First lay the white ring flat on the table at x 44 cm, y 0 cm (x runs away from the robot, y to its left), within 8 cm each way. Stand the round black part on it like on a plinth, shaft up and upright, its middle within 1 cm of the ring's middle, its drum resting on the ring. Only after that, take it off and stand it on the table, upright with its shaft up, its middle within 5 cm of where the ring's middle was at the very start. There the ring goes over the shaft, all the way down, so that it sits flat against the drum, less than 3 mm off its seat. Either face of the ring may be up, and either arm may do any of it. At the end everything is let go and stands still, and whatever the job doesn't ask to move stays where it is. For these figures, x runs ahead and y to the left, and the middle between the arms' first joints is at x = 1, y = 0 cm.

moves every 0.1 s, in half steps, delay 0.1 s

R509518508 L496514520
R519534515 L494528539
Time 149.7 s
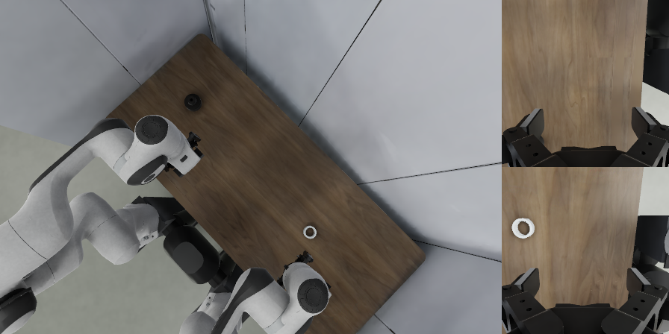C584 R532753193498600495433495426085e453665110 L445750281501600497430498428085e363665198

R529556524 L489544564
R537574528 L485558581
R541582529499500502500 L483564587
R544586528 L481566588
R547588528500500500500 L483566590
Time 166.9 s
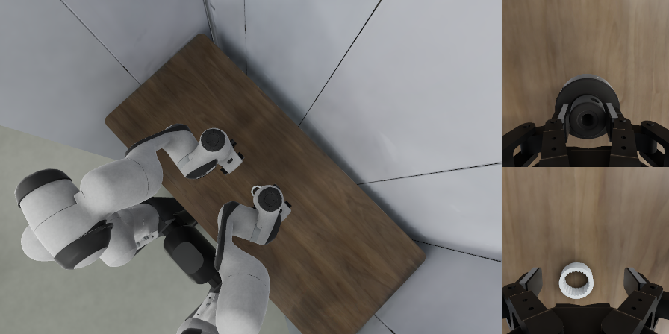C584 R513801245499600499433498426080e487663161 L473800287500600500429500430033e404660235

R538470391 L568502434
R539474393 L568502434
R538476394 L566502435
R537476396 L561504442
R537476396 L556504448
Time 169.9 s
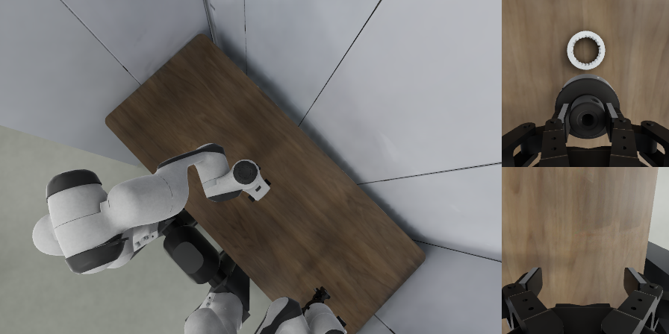C584 R553787158499600501432500426080e463660118 L495801266500600500431500428033e413662234

R508514481
R508518481
R508520481
R510518485e518498494
R509516489e516498493
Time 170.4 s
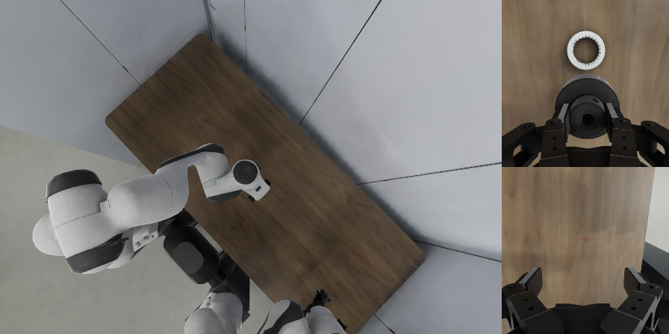C584 R554787156498600500432499426080e463660118 L495801266500600500431500428033e413662234

R508514494
R507512501
R506512505
R506510505
R503510505
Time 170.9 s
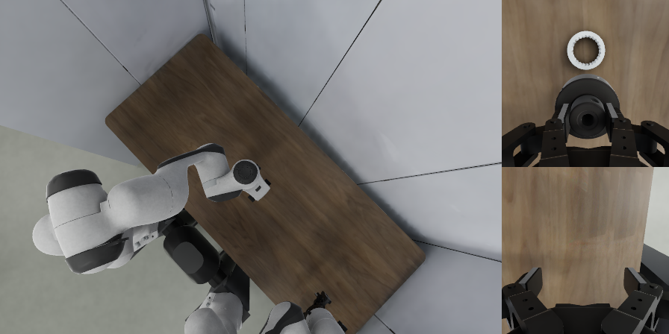C584 R555788154499600500433499426080e464660117 L495801266500600500431500428033e413662234

R500508503
R499506502
hold
hold
hold
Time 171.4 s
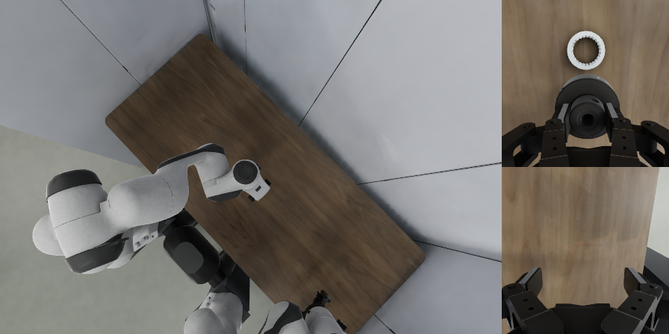C584 R555790155500600500434500425080e465660117 L495801266500600500431500428033e413662234

hold
hold
L516500484
L533502470
L547506456
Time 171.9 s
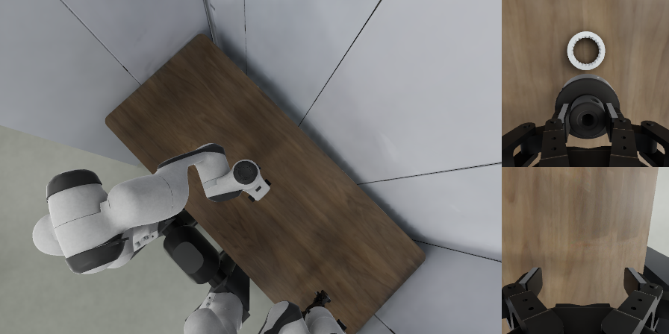C584 R555790155500600500433500426080e465660117 L496801265500600500431500428033e414663234

L552510450
L547512453
L539516462
L531516471
L525516476
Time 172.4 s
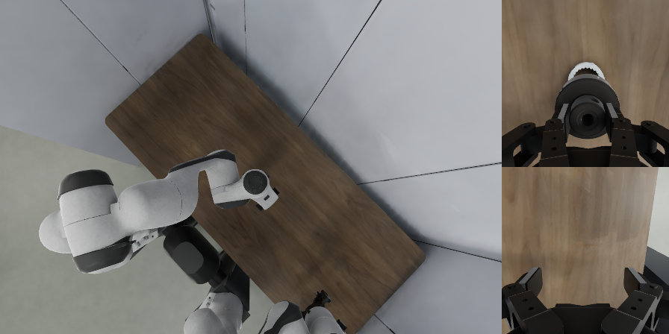C584 R555790155500600500433500426080e465660117 L503802258500600500429500429033e418664234

L520512483
L514514486
L512516489
L509516489
L509518489
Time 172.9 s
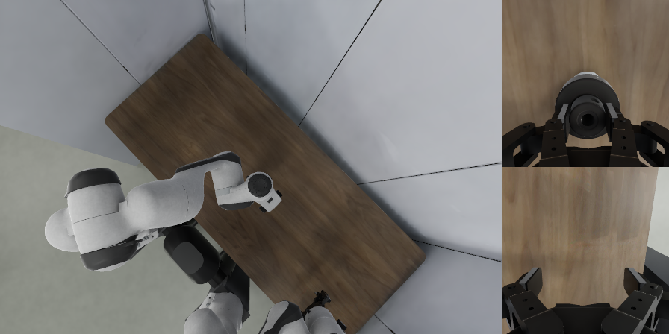C584 R555790155500600500433500426080e465660117 L505805256499600499429499429033e421665235

L510518490
L512514492
L512510492501496496490
L514506493502496494490
L511504493502496494490
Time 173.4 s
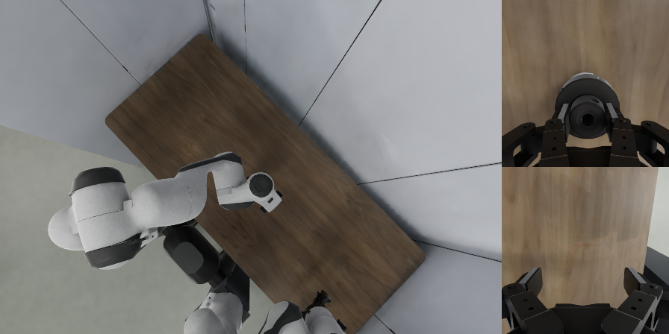C584 R555790155500600500433500426080e465660117 L505807256497600499429497429033e422666236

L511502493502496494490
L511502493502496494490
L508504494
L502504494
L498502499
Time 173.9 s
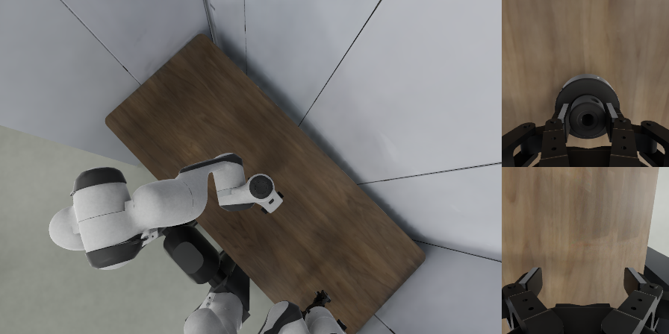C584 R555789155500600500433501426080e465660117 L507807255500600500430500428033e423667235

L494502501
L495500503
L493500502
L493500502
L493500502
L493500502
L493500502
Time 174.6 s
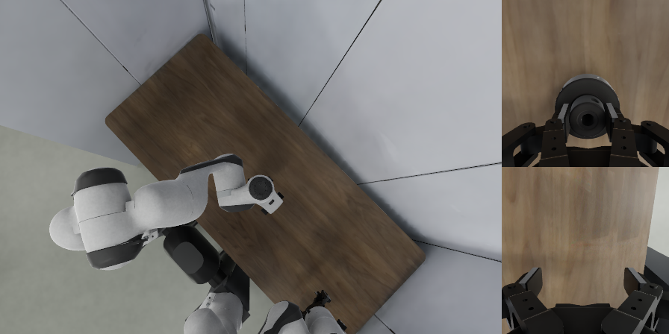C584 R555789155500600500433501426080e465660117 L507807255501600500431500428033e423667235

L493500502
L494500501
hold
hold
hold
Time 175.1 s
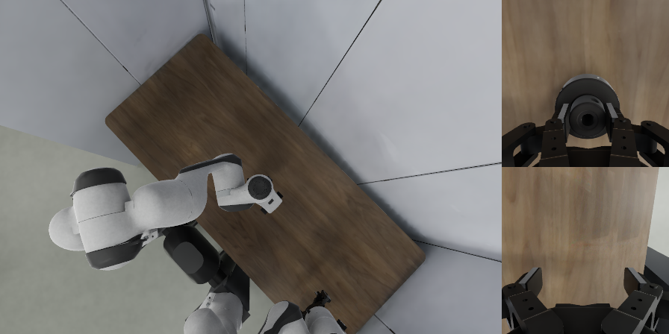C584 R555789155500600500433501426080e465660117 L507807255501600500431500428033e423667235

hold
L498500499499502502537
L498500499499502502537
L498500499499502502537
L503498500500502500529
L509494502500500500521
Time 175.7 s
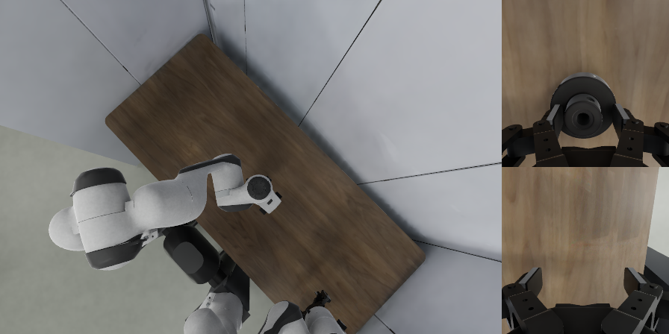C584 R555789155500600500433501426080e465660117 L506808255500600500431500428054e423667235

L509494502500500500512
L509494502
L509494502
L507496501
L503498500
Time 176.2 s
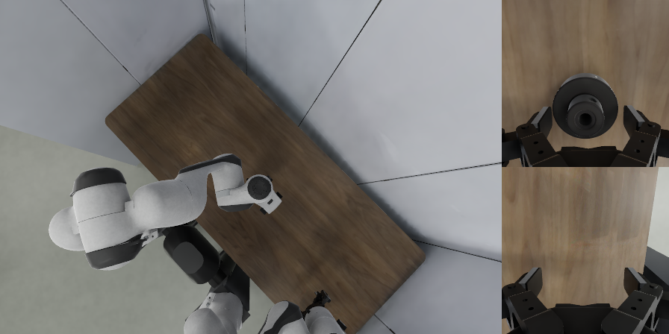C584 R555789155500600500433500426080e465660117 L506808255500600500431500428070e423667235

hold
hold
hold
hold
hold
